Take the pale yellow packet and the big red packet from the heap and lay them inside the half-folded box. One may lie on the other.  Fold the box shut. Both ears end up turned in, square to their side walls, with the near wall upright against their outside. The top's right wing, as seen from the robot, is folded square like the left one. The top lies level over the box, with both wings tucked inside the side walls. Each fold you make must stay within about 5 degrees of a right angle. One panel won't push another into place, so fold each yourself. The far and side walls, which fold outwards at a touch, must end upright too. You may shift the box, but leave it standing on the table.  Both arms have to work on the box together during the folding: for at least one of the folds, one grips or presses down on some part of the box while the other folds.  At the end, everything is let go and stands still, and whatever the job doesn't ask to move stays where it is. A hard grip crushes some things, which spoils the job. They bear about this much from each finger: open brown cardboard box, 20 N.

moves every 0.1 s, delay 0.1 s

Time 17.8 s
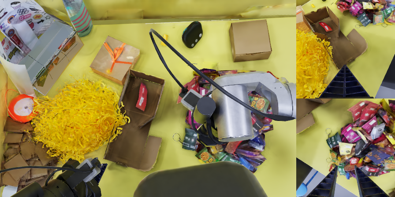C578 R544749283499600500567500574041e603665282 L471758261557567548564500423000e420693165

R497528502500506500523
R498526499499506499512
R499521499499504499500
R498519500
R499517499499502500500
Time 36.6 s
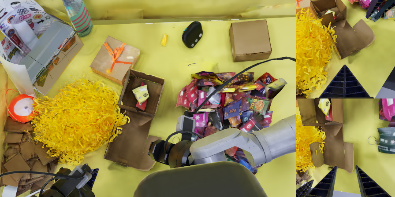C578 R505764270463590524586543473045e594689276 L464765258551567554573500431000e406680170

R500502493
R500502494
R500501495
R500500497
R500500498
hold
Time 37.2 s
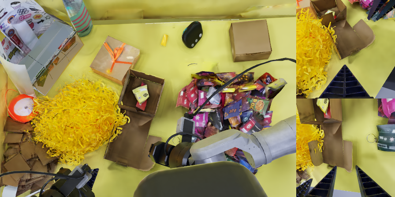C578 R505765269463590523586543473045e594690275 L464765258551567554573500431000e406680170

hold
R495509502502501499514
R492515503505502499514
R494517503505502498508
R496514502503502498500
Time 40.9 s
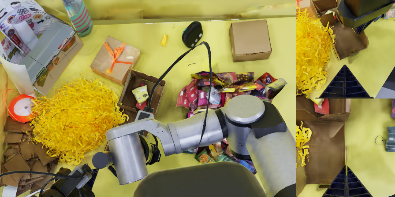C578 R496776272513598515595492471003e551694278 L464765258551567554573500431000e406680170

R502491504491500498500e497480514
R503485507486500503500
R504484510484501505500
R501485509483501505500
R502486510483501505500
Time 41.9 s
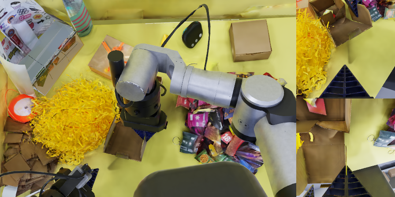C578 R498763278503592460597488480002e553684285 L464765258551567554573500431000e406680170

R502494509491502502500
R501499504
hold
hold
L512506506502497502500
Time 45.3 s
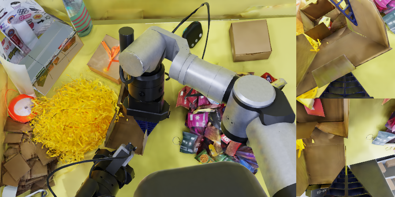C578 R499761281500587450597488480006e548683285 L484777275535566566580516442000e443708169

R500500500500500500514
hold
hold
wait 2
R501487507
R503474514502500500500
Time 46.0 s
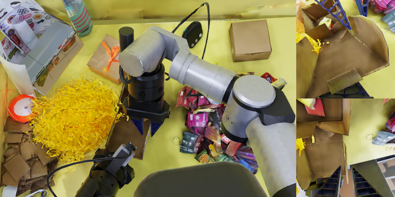C578 R499760281500587450597488480025e550682285 L484777275535566566580516442000e443708169

R504471518
R517479507507499501500
R529486499513499501500e559486513
R526493495511498501500e547486509
R527495492510497499500
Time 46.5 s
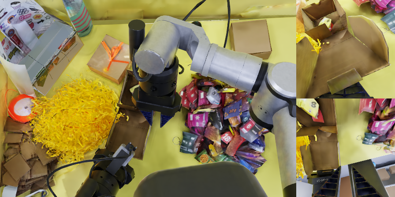C578 R506749286499592461597492477025e564676290 L484777275535566566580516442000e443708169

R532494493513498500500 Le493500502
R527495494510498500500 Le493500503
R525495492510498500500 L502493508
R531495493513499500500 L504486515
R527496492509498500500 L503486515
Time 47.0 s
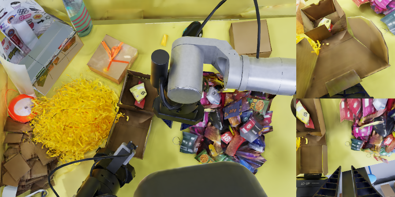C578 R520746284499598482597497477025e583671289 L485775276535567565579516441000e443709170

R526495491509498500500 L503487514
R532494492513499500500 L504485517
R526496492509499500500 L503486515e493507515
R511499493503499500500 L503487517e490508518
R503500498 L505486520
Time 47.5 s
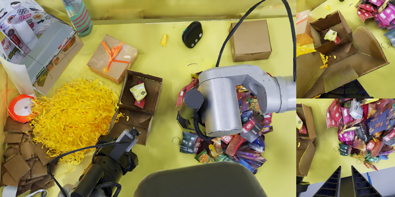C578 R533744281499600500598501478025e597666285 L487769284535567566580516442000e443713177

R502501499 L507486527
R502501499 L505491528
R502501499 L504495528499498498500e490510535
R502501499 L504497528498498496500e485508538
L504498529
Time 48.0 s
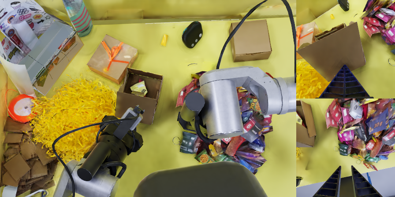C578 R533744281499600500598501479025e597666285 L491764297537566565581513442000e443718191

L502499528499499499500
L501500517
L500502514e488499520
L501504515e486499523
L501502516
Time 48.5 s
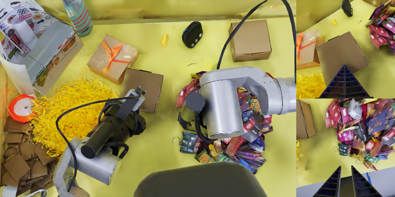C578 R533744281499600500598501479025e597666285 L493764307538566565581510442000e440720203

L500501510
L500503508
L499504508e492498512
L499504507e490497512
L499504506
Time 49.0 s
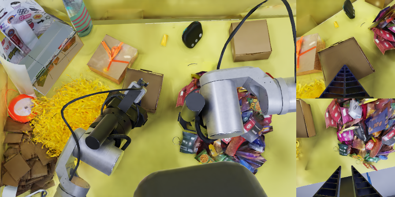C578 R533744281499600500598501479025e597666285 L494765312538566565581510442000e438720210

L499503505
L499503505
L499503505
L499504504e492497509
L498503502e492497507
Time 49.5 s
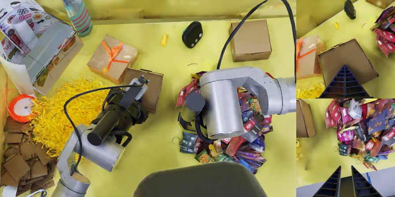C578 R533744281499600500598501479025e597666285 L494766315538566565581510442000e438720212

L497503500
L497503500
L497503500
L497503499
L497503499
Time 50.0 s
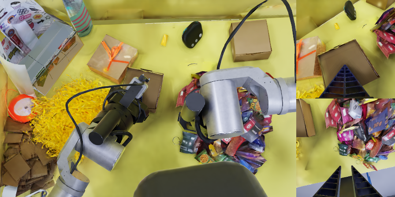C578 R533744281499600500598501479025e597666285 L495766315538566565581511442000e436719214

L497503499
L497503499
L497503499
L497503499
L497503499
L497503499
L497503499
L494486496499499501540
L491469493499499501540
L486458495501499499529
L481460496501500499509
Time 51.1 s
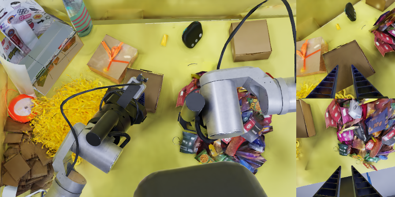C578 R533744281499600500598501479025e597666285 L492759313537567564581510442035e434718214

L476463496
L475462497
L485476500
L495491502
hold
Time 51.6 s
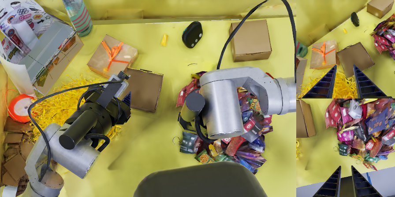C578 R533744281499600500598501479025e597666285 L483744311538567564581510442040e425715214

hold
R496513494502507498538
R493526488505514497538
R495518486502507498523
R496518487502508498505
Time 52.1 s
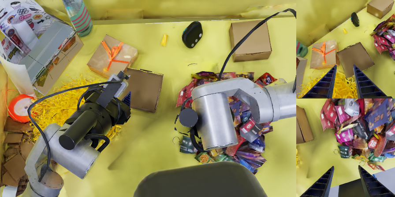C578 R532750279502600505594499467059e594671285 L483744311538567564581510442040e425714214

R492526487506515498500
R495519486502508498500
R495518487502507498500
R493526488505514497500
R495519486502508498500
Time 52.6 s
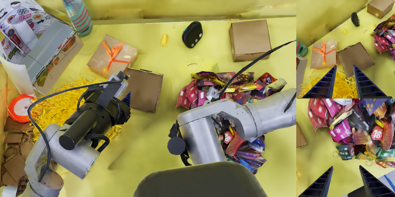C578 R529760274507599512585500447062e587680284 L483744311538567565581510442040e425714214

R497519490502507498500
R495527490505512498500e480517496
R496522488502508498500e482510499
R500520495501503498500
R500522501
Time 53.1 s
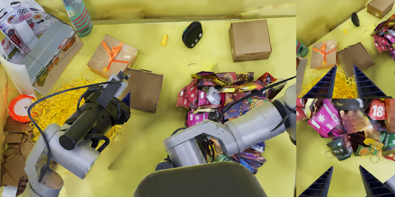C578 R527772268513598516576501435062e580688282 L483744311538567565581510442040e425714214

R501520497
R503515500
R505513501
R505508501
R506503502
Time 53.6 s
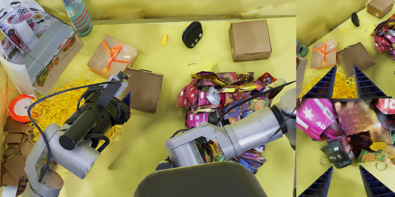C578 R528780268513598516575500434062e580691280 L483744311538567565581510442040e425714214

R506500503
R508500503
R506500502
R506501502
R506501502
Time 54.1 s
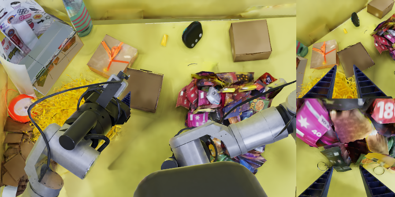C578 R531780269513598516575500434062e583690280 L483744311538567565581510442040e425714214

R507500503
R507500503
R505500502
R503500501
R502501501
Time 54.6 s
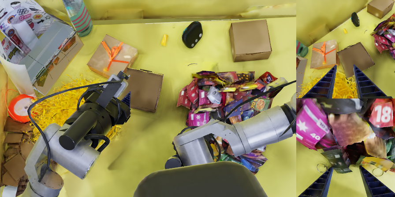C578 R533780270513598516575501434062e585689280 L483744311538567565581510442040e425714214

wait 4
R497499499
R493497497
R489485496
R487473497
R488464501500499503500
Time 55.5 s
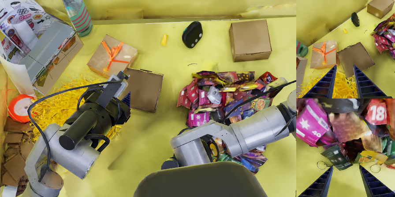C578 R532777269515598516575499434062e583688281 L483744311538567565581510442040e425714214

R492459503499497503500
R498459513496492504500
R500460519494487506500
R503463523494487506500
R503465522494486506500
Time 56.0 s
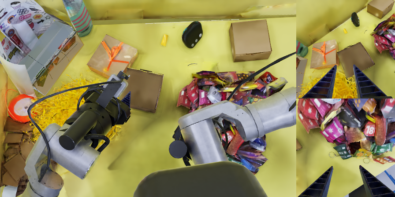C578 R532757273509599509584498445062e589676285 L483744311538567565581510442040e425714214

R505465524494487506500
R505466524494487506500
R501480516498494504500
R497493507
R496498500
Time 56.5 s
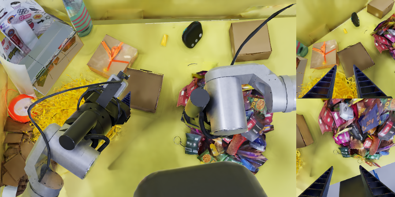C578 R536744282501600500593499463062e599662284 L483744311538567565581510442040e425714214

R496498500
R496498500
R497499500
R498499500
hold
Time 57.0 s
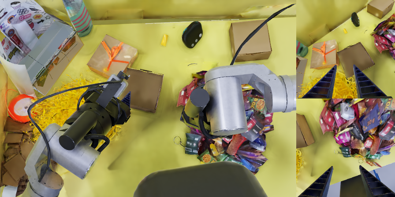C578 R535744282500600501593500462062e599663285 L483744311538567565581510442040e425714214

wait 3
R497513493502504499500
R493526486504509497500
R496528481503508496500
R496527483504508496500
R495530482505510496500
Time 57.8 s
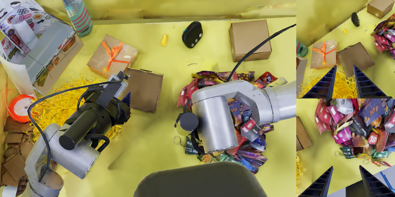C578 R532752279503600507587501451062e593670285 L483744311538567565581510442040e425714214

R496528481503508497500
R497528483503508496500
R497531485505510496500
R497527484503508496500
R502528489501505497500
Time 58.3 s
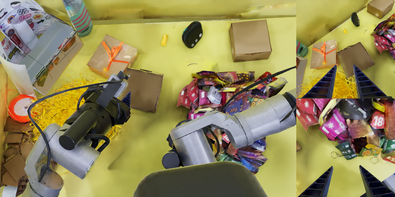C578 R528767271510598515578501437062e583683284 L483744311538567565581510442040e425714214

R502530495502504498500
R505521496501502498500
R505517498
R506518502
R507514500
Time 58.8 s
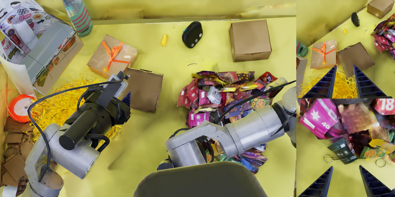C578 R528778269512598516575502434062e580690281 L483744311538567565581510442040e425714214

R508506501
R509502502
R511502503
R510502503
R508501502
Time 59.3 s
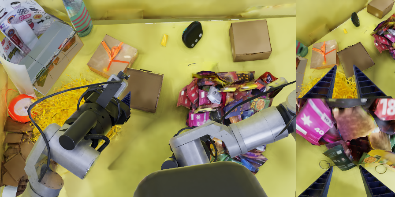C578 R530780270512598516575501434062e583690280 L483744311538567565581510442040e425714214

R508501502
R509501502
R509501502
R510502503
R510502503
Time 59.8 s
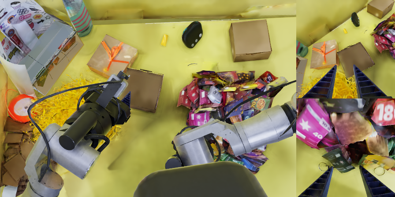C578 R532780271512598516575501434062e585689280 L483744311538567565581510442040e425714214

R510501503
R507501502
R506502501
R506502501
R505501501
R505501501
R505501501
R505501501
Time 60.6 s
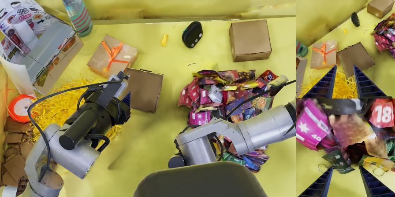C578 R534780271512598516575501434062e586688280 L483744311538567565581510442040e425714214

R503501501
hold
hold
hold
R496499498
R491497497
